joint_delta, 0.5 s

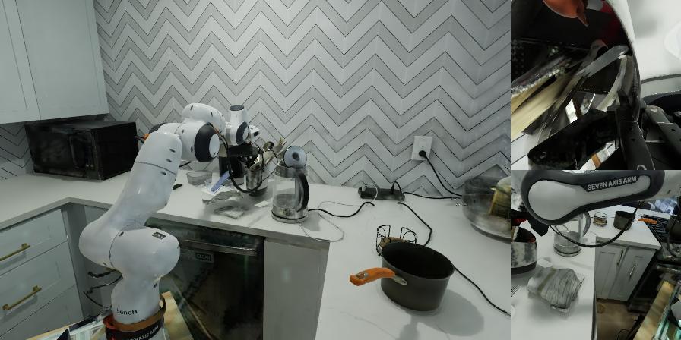R joints 38 35 4 -71 -1 136 -10, 641 560 165, 34 34 -87, -77 64 -5, 4. Camera -47 -659 549, 50 82 -28, 86 -52 0

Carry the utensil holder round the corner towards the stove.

R534296463330440492627496
